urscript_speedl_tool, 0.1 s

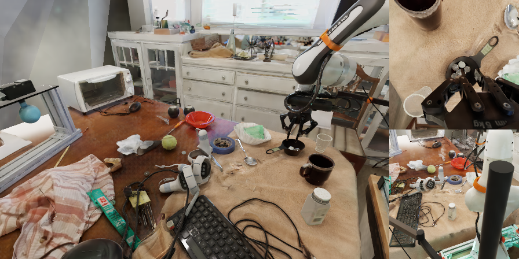R 386 437 649, -13 97 -21, -89 -2 46, 28. Camera 506, -1 52 86, 100 1 0

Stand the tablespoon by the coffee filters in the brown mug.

speedl(in_tool([0.058, 0.082, -0.002, 0.07, -0.15, -0.32]), a=5)
rq_move(177)
